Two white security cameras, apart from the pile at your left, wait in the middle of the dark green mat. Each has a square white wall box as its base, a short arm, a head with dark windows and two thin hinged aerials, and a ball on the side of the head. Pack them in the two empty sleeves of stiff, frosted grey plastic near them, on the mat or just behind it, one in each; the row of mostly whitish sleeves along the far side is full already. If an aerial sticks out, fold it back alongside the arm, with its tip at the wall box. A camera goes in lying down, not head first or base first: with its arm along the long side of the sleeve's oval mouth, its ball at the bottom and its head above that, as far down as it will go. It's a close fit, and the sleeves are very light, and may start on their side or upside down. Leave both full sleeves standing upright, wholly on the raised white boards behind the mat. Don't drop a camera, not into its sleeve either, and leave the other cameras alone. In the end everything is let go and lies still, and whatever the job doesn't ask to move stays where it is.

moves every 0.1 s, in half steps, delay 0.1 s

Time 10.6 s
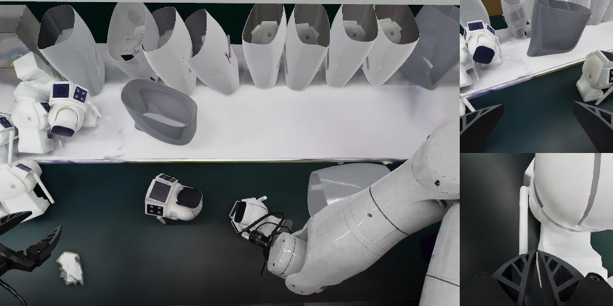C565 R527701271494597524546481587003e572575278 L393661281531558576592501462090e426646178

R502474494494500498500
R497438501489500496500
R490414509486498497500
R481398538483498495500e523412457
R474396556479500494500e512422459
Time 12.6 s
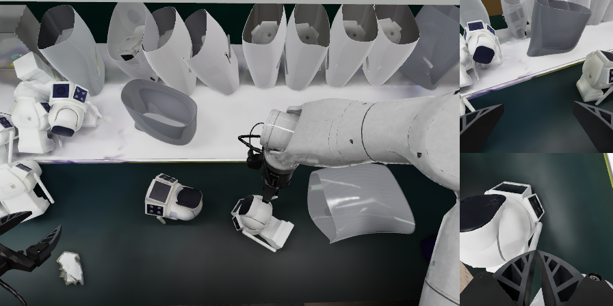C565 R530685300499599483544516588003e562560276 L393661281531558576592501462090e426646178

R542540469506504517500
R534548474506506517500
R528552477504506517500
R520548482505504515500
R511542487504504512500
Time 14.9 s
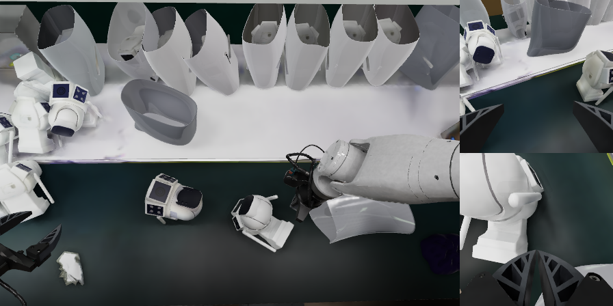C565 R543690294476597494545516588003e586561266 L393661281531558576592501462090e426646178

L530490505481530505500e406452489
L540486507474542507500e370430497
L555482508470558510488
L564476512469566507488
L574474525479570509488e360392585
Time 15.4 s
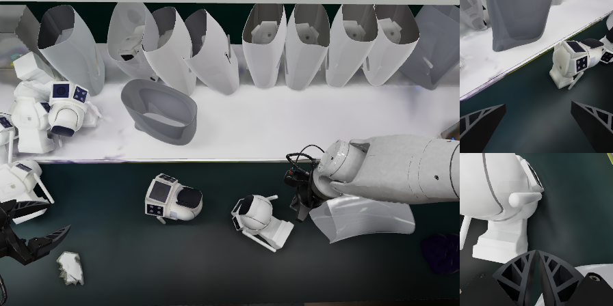C565 R543690294476597494545516588003e586561266 L404657283551571548573493432083e400632182

L581480529486572509493
L583496530494566510500
L577502539505558510500
L570510536507546509500e450396590
L560512532507538509500e456366586
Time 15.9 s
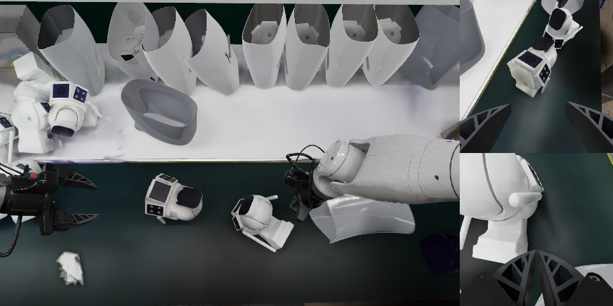C565 R543690294476597494545516588003e586561266 L425655291563577511525493404073e377612205

L550522521504536512500
L543520521506534513500
L554510538511536511500e527578579
L572508547512540507500e539592592
L576506547511538504500
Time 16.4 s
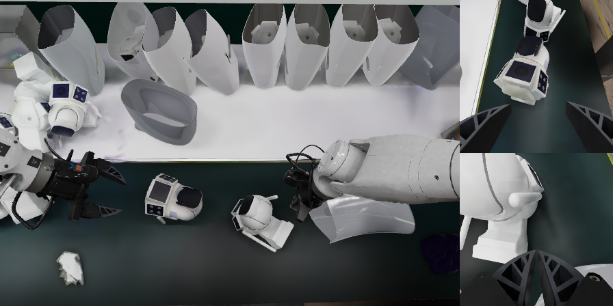C565 R543690294476597494545516588003e586561266 L437662295556582495497496400073e375604223

L568502539507534503500
L547504527503526503500
L541506522503520503500
L518500515504510501500
L506498507
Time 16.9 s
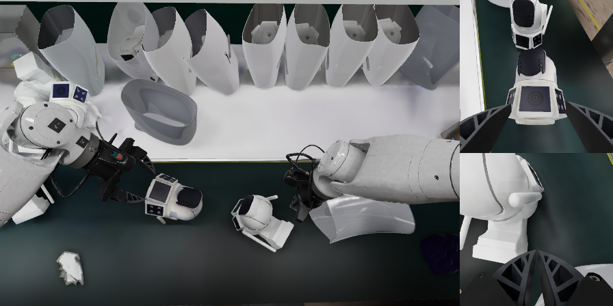C565 R543690294476597494545516588003e586561266 L450664301551585485473499404073e383614239

hold
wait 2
L499510502
L499522502
L500542500
L503556499e497492503
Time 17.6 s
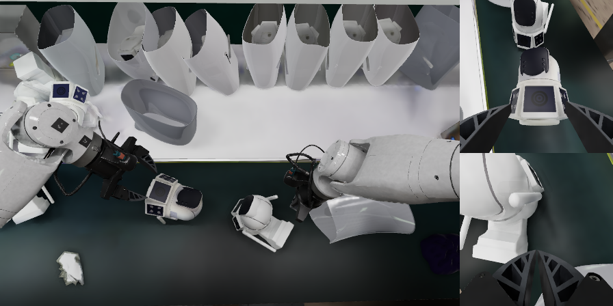C565 R543690294476597494545516588003e586561266 L450665302551585486472501404073e383614240

L501550496e496484505
L494532498
L497512503501500503460
L500504500499500502460
L503500499500500500460
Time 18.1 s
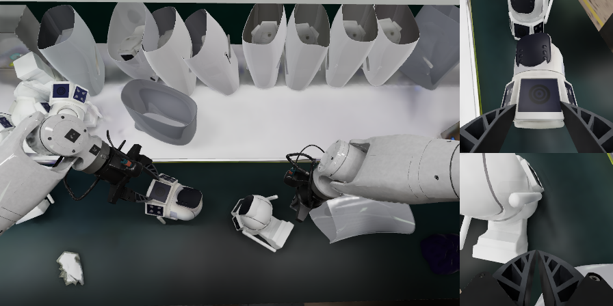C565 R543690294476597494545516588003e586561266 L450675302551585485472500404057e383613241

L502500501500500500460
L500502500500500500460
L502500501500500500460
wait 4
L501500498500492500490
L500500494500486500490
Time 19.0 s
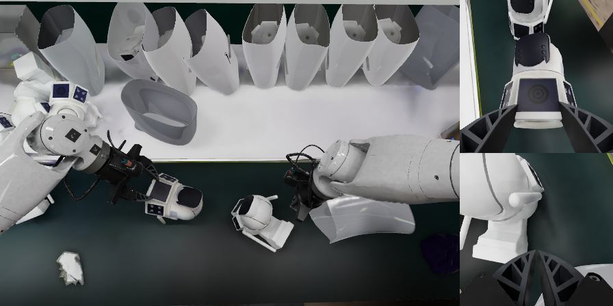C565 R543690294476597494545516588003e586561266 L450675302551585486473500404054e382612240

L496502488500472500490
L495502485500462500490
L492502477500454500490
L491502473499448502490e465448435
L495502468497450501490
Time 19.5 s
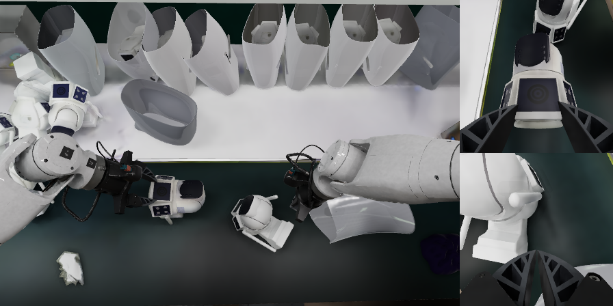C565 R543690294476597494545516588003e586561266 L450675301553585504507501400054e377607230

L500502468497452501490
L501502470497456501490
L503502471497458501490
L506502474497462501490
L505500476497466501490
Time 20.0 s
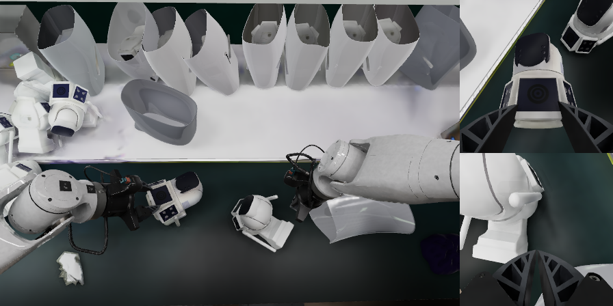C565 R543690294476597494545516588003e586561266 L451675296546585526549500413054e372595220

L505500481498474499490
L507502483498482499490
L504500489500492500490
L504500491
L502500494
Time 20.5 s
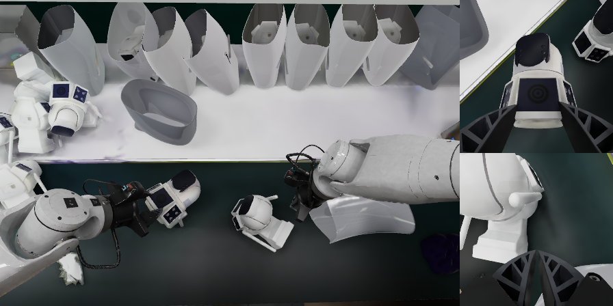C565 R543690294476597494545516588003e586561266 L451675294541585534564501423054e372591218

L501500496
L501500496
L501500496
L501500496
L503500497
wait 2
L503500499498500499519
L501500498498500499519
L500500500500500500516
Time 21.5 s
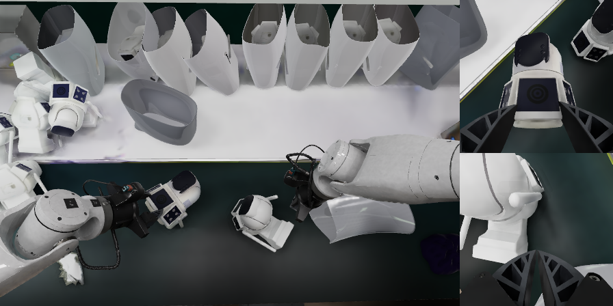C565 R543690294476597494545516588003e586561266 L452675293541585533563500422063e372590218

L496500505
L497500503
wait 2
L497488501
L497476501
L500462504
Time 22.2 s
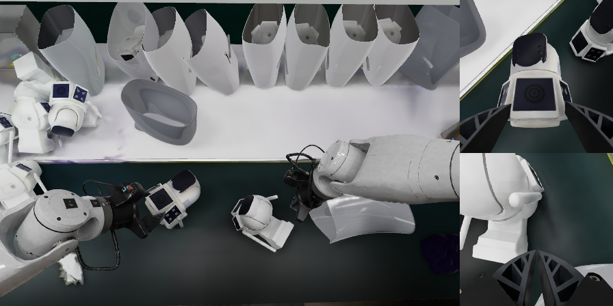C565 R543690294476597494545516588003e586561266 L452675293541585533563500423072e372590218

L500456506
L496454520502508505500
L491456535501516509500
L493460555503522510500
L492468564504524512500
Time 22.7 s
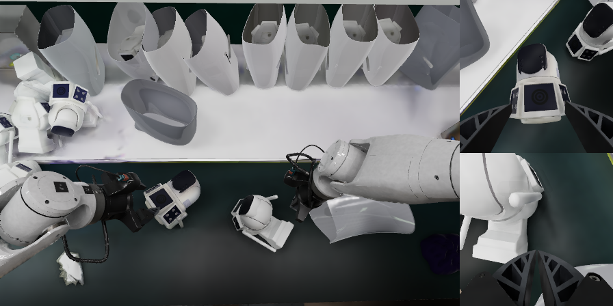C565 R543690294476597494545516588003e586561266 L450665295539588528556502417072e372590220

L497468569504526512500
L498468570501528513500
L498464577501530515500
L498460577500530517500
L502456582496532520475
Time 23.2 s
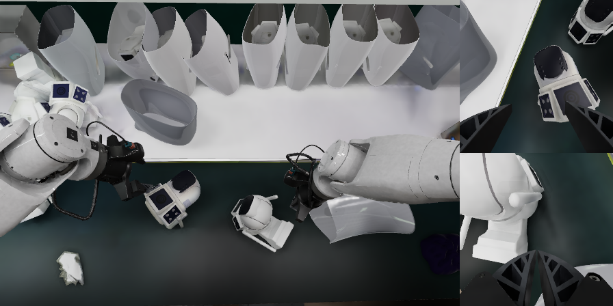C565 R543690294476597494545516588003e586561266 L448660309532593516532505405072e379602237

L507456586493536523475
L516456596494540528486
L523458601495544528500e589412625
L521470600500544528500
L509480602506542528500
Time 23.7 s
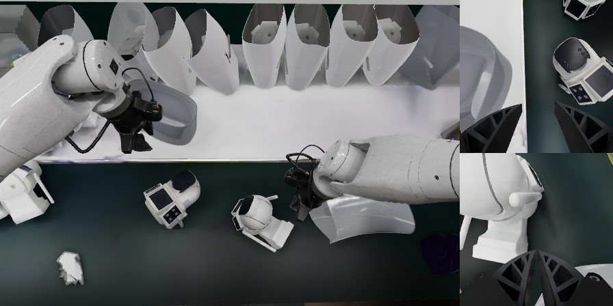C565 R543690294476597494545516588003e586561266 L450654330513599500495501400048e394593265

L508496574503532520500
L507506548501522515500
L501504524500510506500
L503500508e512484507
Le502484501
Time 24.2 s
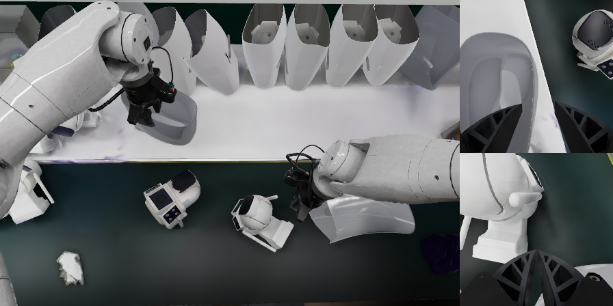C565 R543690294476597494545516588003e586561266 L451654343500600500473500404048e409585276

L499494504
hold
hold
hold
L500516500
L500532500
